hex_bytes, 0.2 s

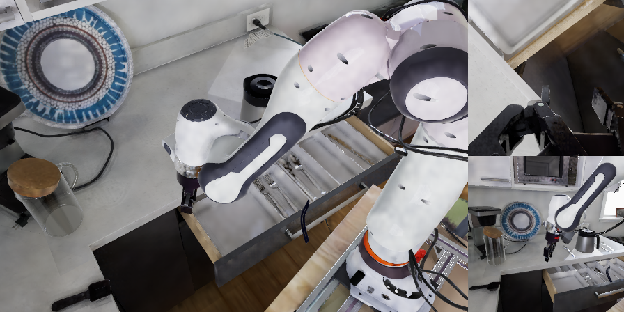R -118 834 557, -14 99 3, -10 2 -99, 50. Camera 936, 0 76 65, 100 0 0

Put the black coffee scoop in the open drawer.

7029128487EC83677E710
